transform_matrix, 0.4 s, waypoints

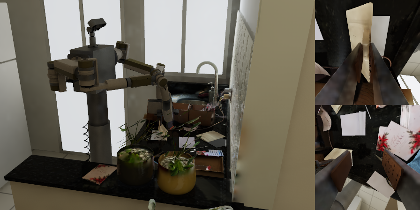R 583 -166 210, 3 40 -91, 28 -88 -38, 49. L 444 38 99, -2 8 -100, -96 -27 0, 9. Camera 1034 -1614 872, -32 88 -34, 94 34 0
right matrix: 0.958 0.285 0.032 0.583 0.248 -0.880 0.404 -0.166 0.143 -0.379 -0.914 0.210; gripper: 0.049
left matrix: 0.272 -0.962 -0.018 0.444 -0.959 -0.272 0.077 0.038 -0.079 -0.004 -0.997 0.099; gripper: 0.009

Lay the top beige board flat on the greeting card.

right matrix: 0.958 0.284 0.032 0.583 0.248 -0.880 0.404 -0.166 0.143 -0.379 -0.914 0.210; gripper: 0.050
left matrix: 0.280 -0.960 -0.020 0.418 -0.957 -0.281 0.078 0.034 -0.080 -0.003 -0.997 0.089; gripper: 0.000
